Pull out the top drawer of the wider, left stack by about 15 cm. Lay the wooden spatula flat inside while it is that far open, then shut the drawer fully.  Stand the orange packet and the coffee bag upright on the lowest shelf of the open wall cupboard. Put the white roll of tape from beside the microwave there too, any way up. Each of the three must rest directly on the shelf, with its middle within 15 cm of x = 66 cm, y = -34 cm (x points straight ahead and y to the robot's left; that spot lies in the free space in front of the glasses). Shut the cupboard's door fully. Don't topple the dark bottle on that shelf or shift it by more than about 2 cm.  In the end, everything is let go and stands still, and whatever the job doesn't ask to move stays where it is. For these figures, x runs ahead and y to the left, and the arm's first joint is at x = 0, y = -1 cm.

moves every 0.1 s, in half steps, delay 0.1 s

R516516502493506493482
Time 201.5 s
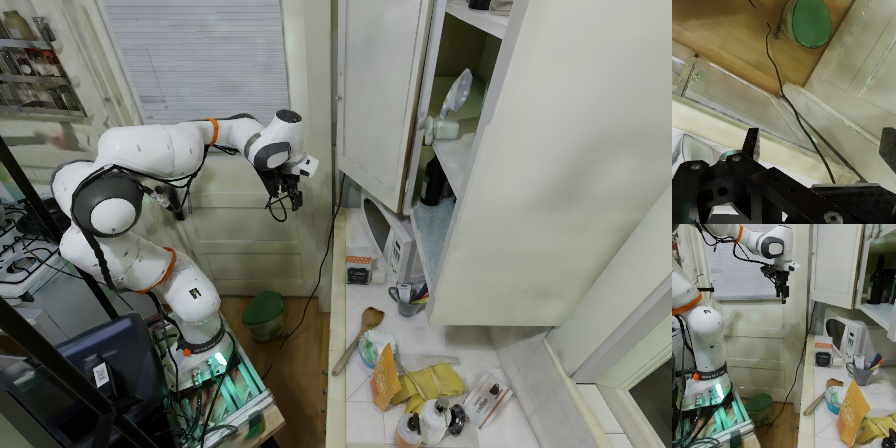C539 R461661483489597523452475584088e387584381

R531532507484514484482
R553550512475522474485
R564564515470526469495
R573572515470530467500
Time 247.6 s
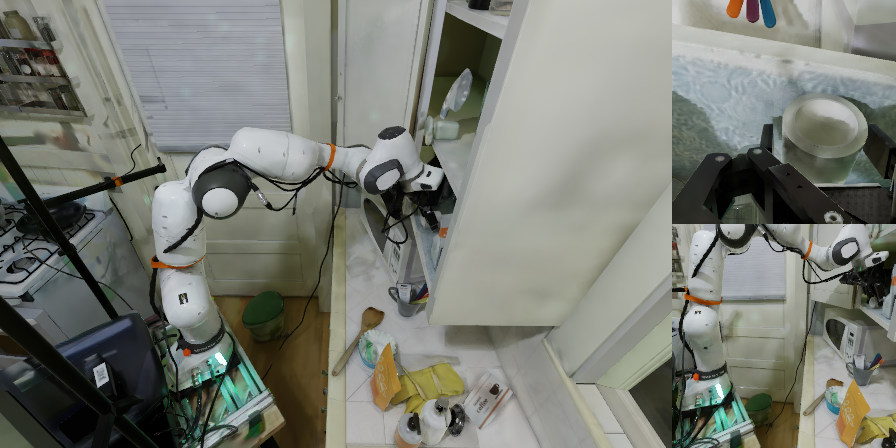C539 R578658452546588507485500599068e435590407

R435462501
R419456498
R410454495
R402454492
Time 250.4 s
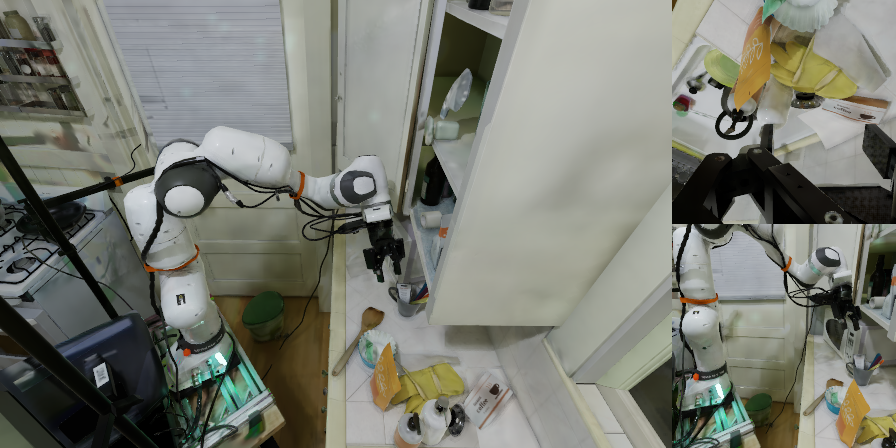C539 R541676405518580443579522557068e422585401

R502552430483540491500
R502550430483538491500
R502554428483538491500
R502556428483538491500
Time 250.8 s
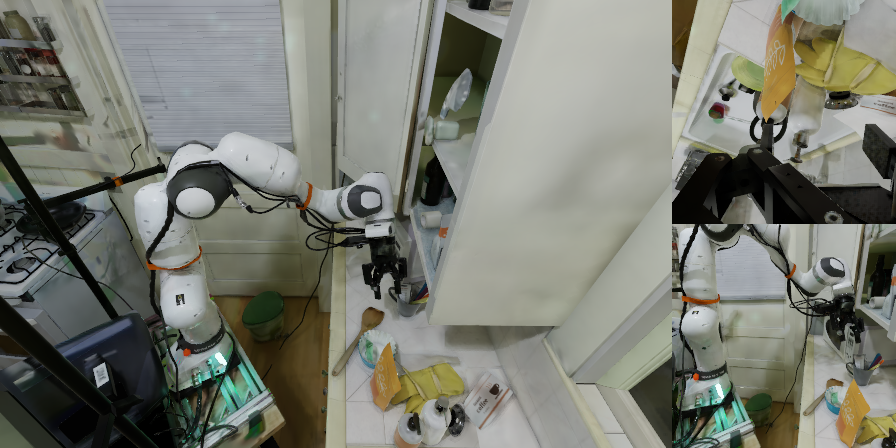C539 R540683396511577437587523543068e427586402

R504554430483538491500
R506540446487528494500
R509532455487524494500
R510524461487522494500
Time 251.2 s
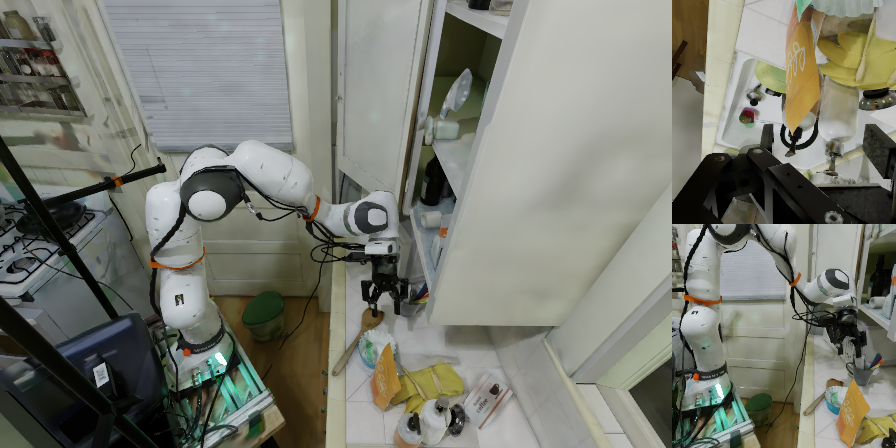C539 R538693386501573431594523526068e434589403

R511520463487522494500
R513516466489520494500
R517512468489516494500
R518508472491514495500
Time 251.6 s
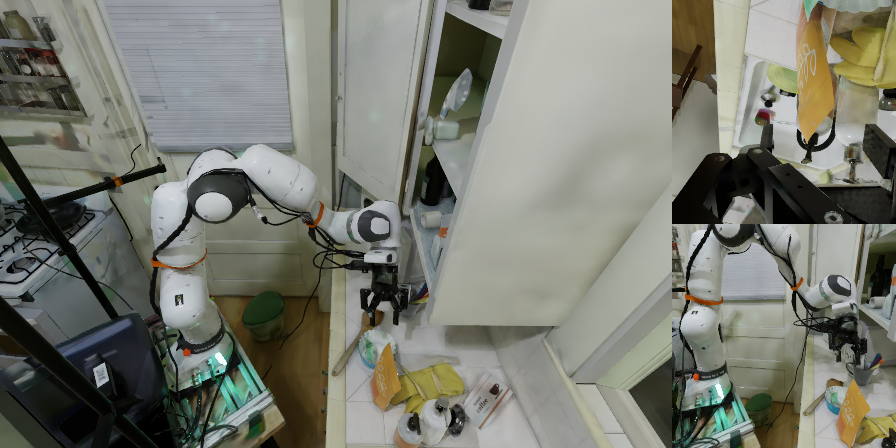C539 R536698381497571429596522518068e437591404

R520506477491512495500
R519506479491512495500
R519506479491512495500
R519506479490512497500
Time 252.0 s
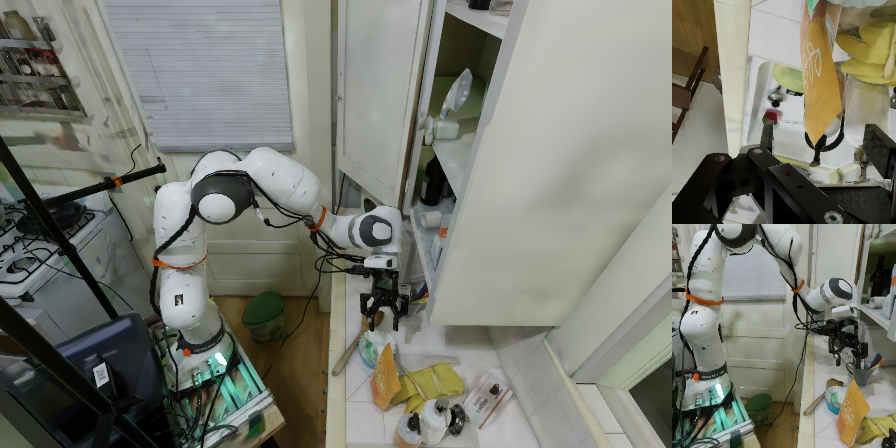C539 R536700379495570429597522514068e438591404

R521502483490510497500
R522498487492508497500
R522494489492506497500
R522492491492506497500
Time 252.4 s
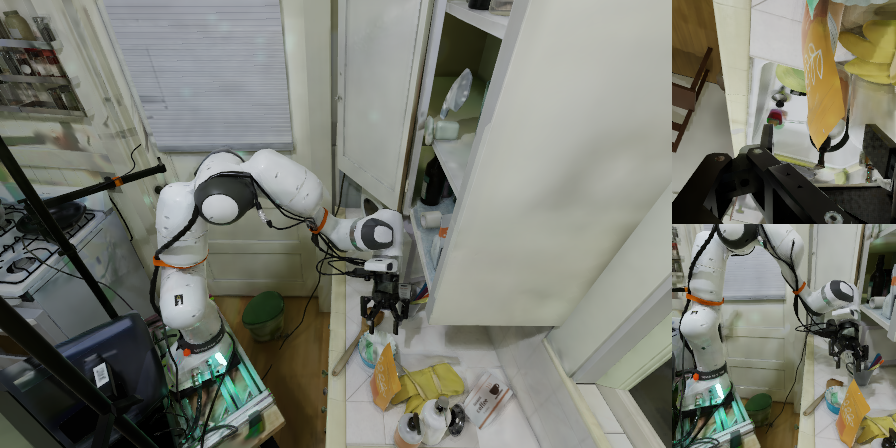C539 R536702378493569428597521511068e440592404

R520490491492506497500
R520490491492506497500
R517494492494504499500
R513498496
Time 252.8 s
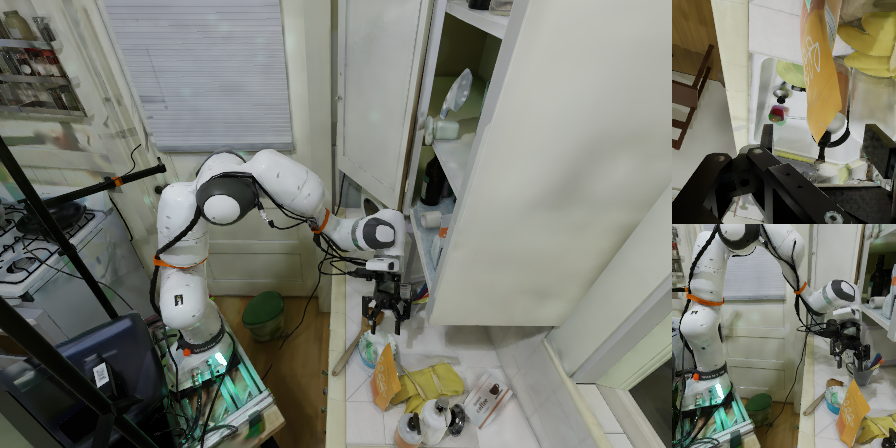C539 R536701377493568427597521509068e440593404

R506502501
R502502502
hold
R498498502
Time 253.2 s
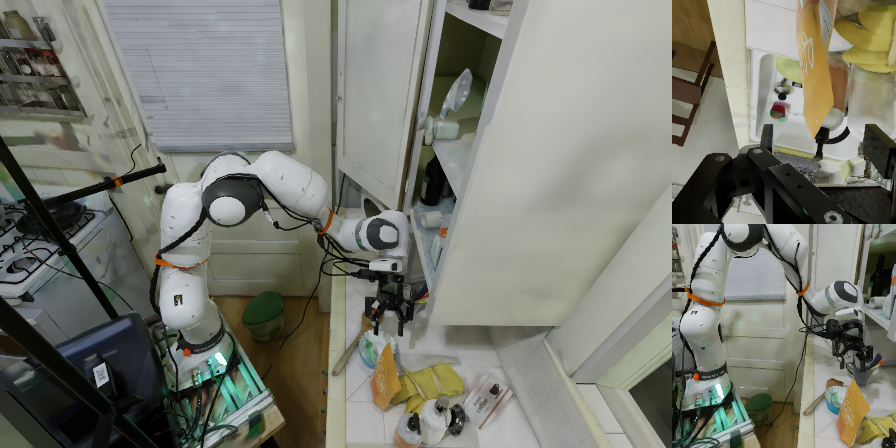C539 R538701376492567426598521508068e443594405

R498496502
R496496499
R496498499
R496498499
R496498499
R496498499
R496498499
R496522483
R497548467
R496548469
R501566462
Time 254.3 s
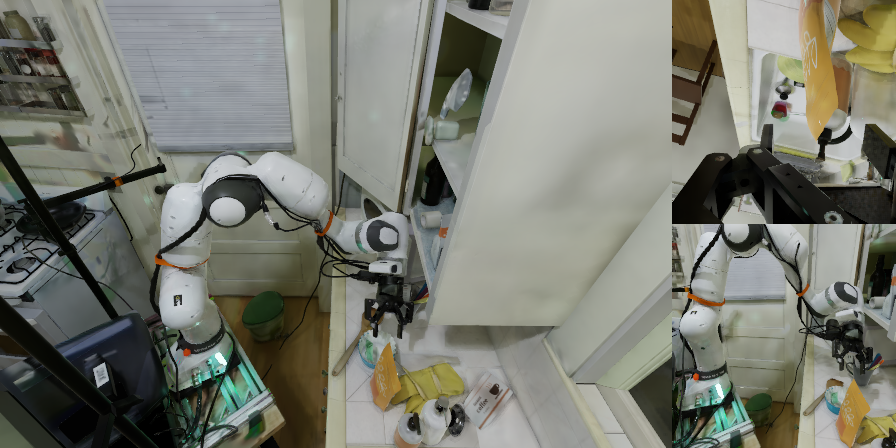C539 R538702375491566426597521507068e443594405

R508578459
R510578459
R510572461
R510552475
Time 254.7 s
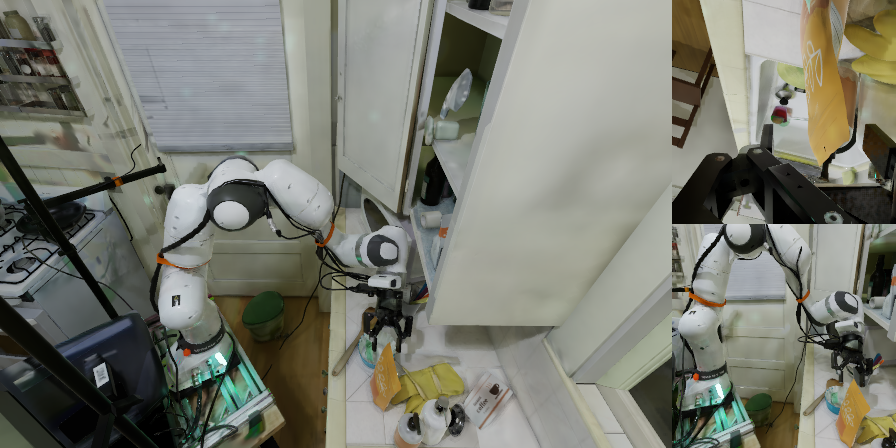C539 R537711368491566426597522507068e446596404

R510532487
R510518497503498496460
R510512499503498496460
R510512499503498496460
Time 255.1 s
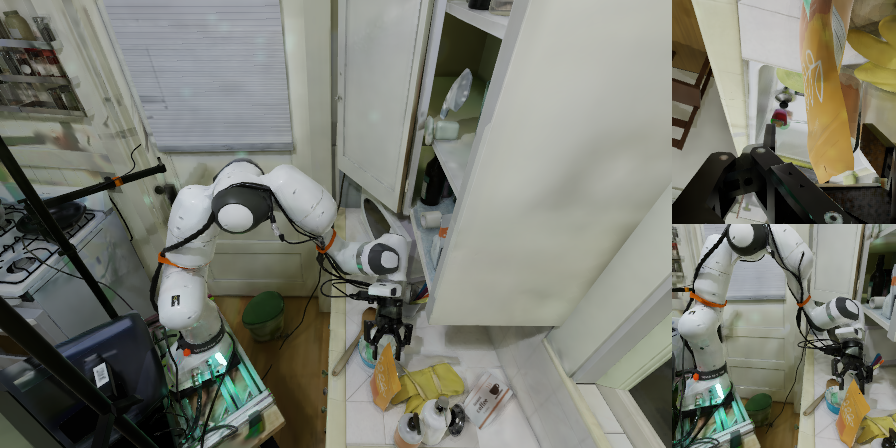C539 R537715366491566426597522507060e448598403

R506510499501498496460
R502508498500500498460
R500506500500500500463
R500504502500500500473
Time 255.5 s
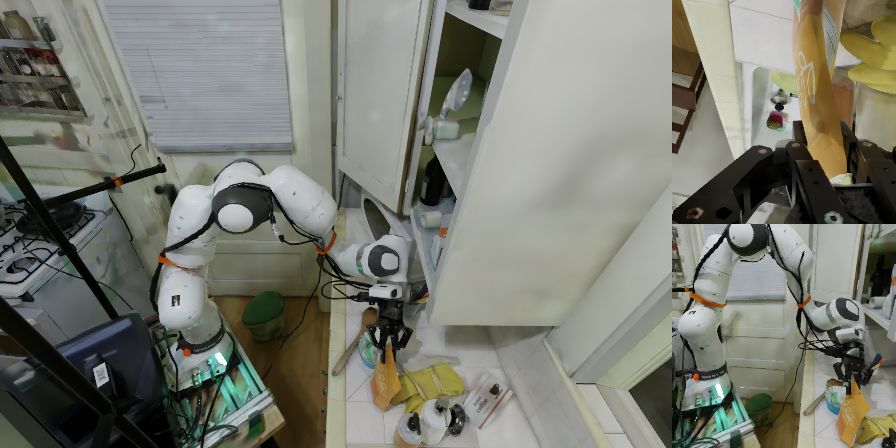C539 R538716366492567426598520508027e449598403

R499502504500500500483
R500500502500500500492
R500500502500500500495
hold
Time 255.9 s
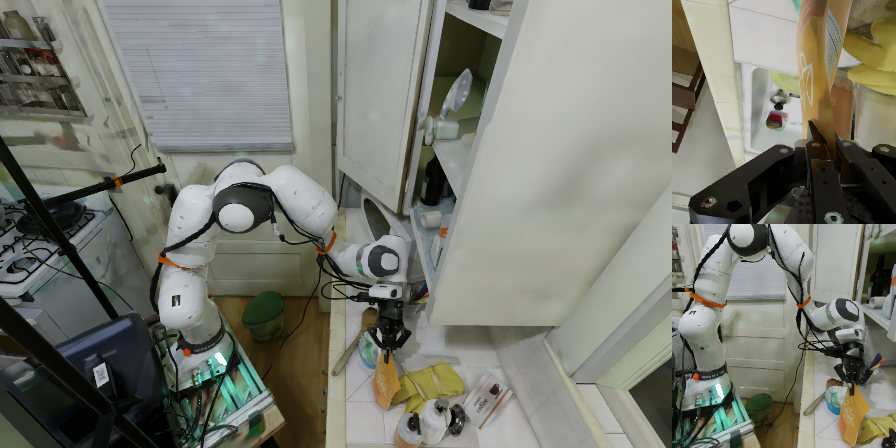C539 R539716366492567426598521508004e449598404

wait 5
R500470500
R498440500
R498400500
R496364499
R492342499
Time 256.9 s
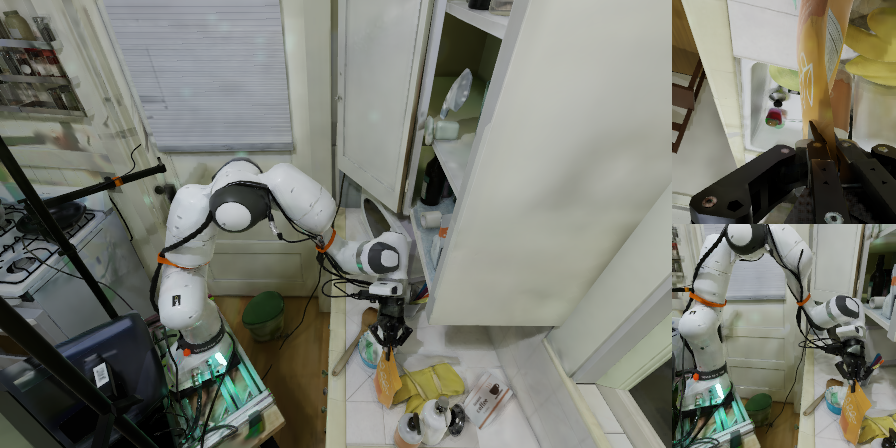C539 R539711366493567426598519508003e446596403

R488338500
R484382500503500507497
R484428500503500507497
R484466500501500508497
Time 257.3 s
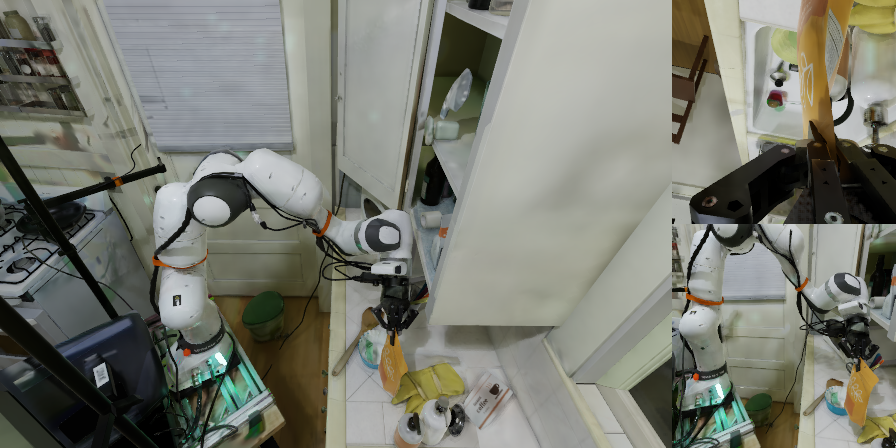C539 R540692366495567426598516508003e438591401

R486484498501500510497
R486490500501500510497
R486490500501500510497
R492488501501498508497
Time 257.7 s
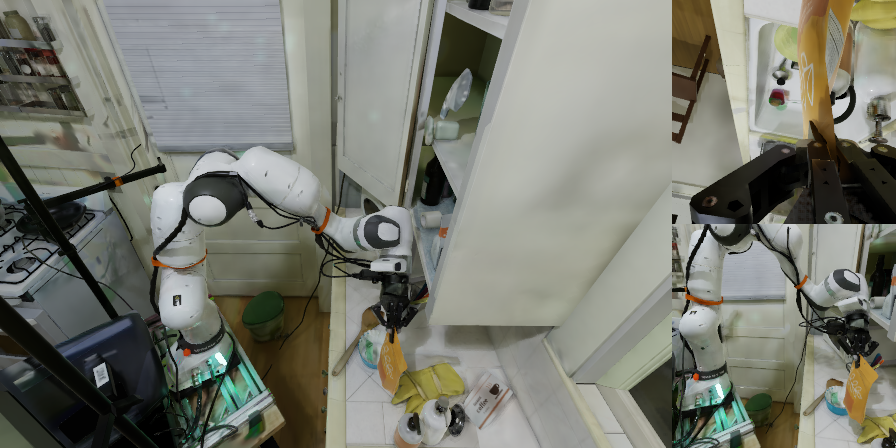C539 R539690366494567426598517508003e437590401

R496488499
R500488500
R500490500
R500494500
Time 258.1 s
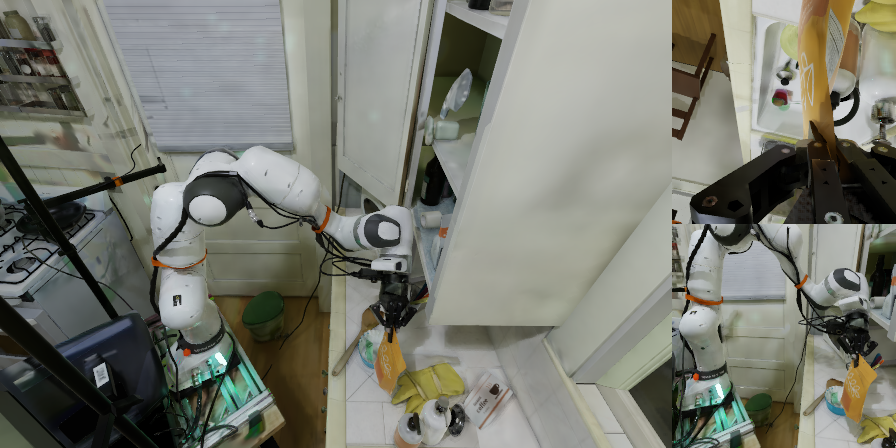C539 R538689366492567426597521508003e437590401

hold
hold
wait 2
R493482521502490502497
R488464543503478507497
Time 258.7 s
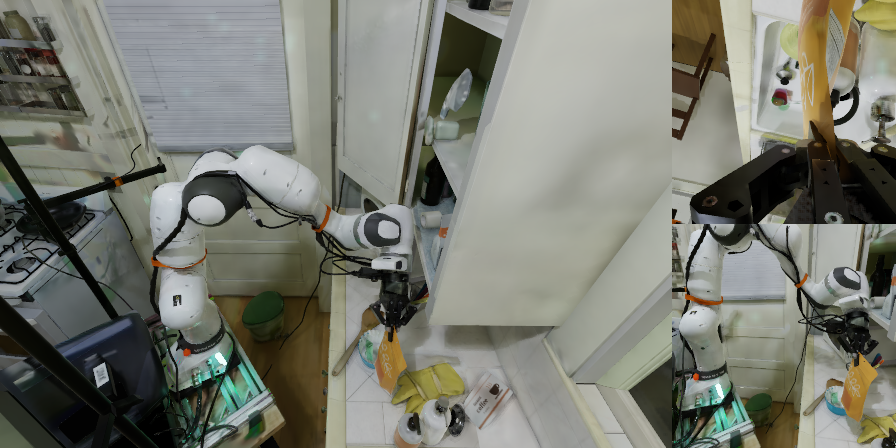C539 R538688366492567426597521509003e436590401

R478442570505464511497
R470426585506454515497
R462418592508450517497
R459416589508448517497
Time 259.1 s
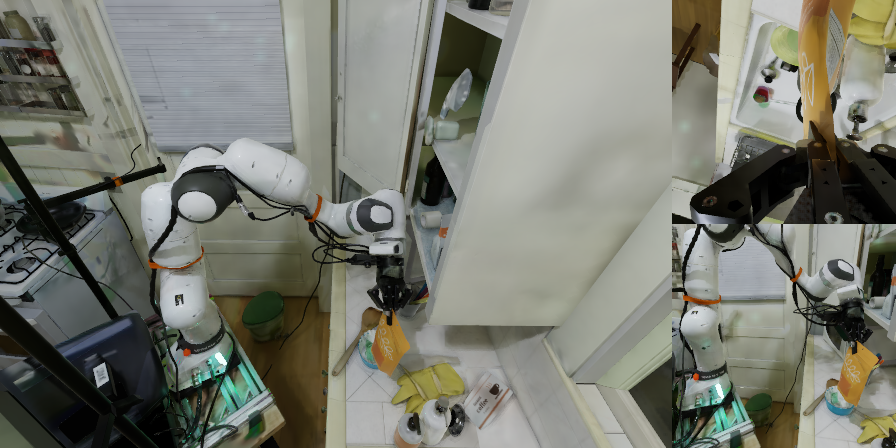C539 R538681376500569428593527526003e429587400

R459418587506446515497
R461420585506446515497
R465420586506446513497
R471420589505446511497
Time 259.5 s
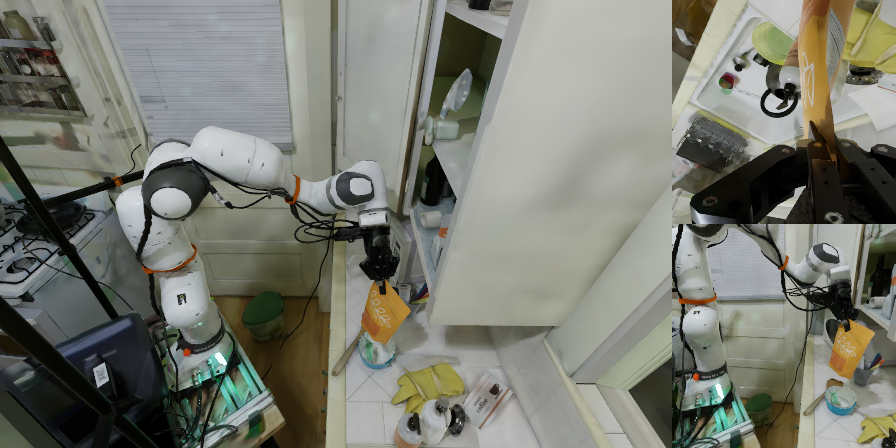C539 R534667391514572432580532551003e417583397

R481418588505446507497
R487418589503444505497
R497418589504444499497
R507418590505444495497
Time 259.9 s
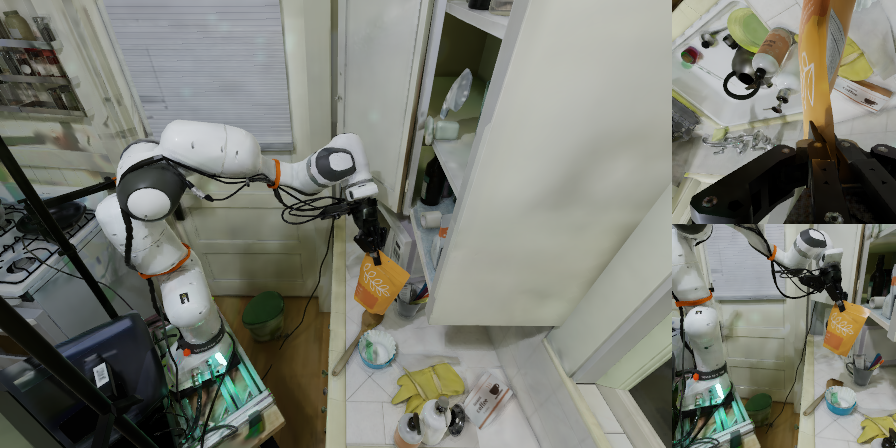C539 R531654404528575439562535571002e406582394

R515418589505444491497
R522416588504444488497
R528416585504444484497
R534414586503444480497
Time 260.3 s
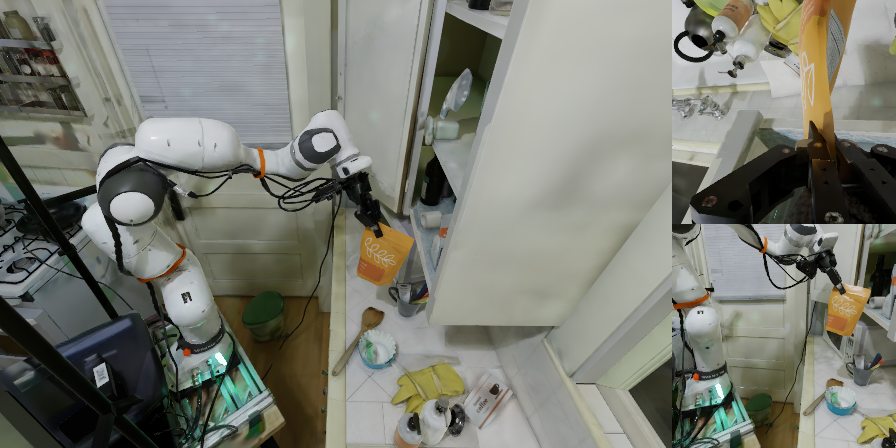C539 R533640418545575452540531586002e399582390

R541412583503446478497
R543412581501448476497
R559424569501454478497
R574436559501460480497
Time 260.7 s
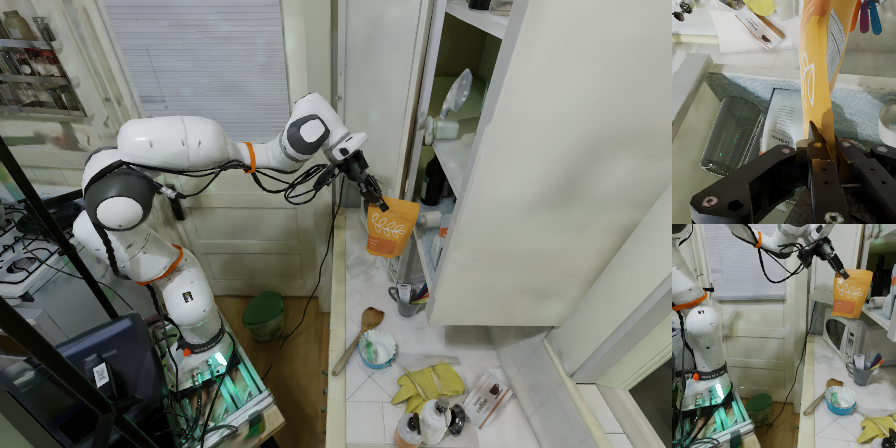C539 R537627430563571469519525595002e395582387

R580450548499468482497
R596470534498478486497
R609488528497486490497
R614500525497490493497
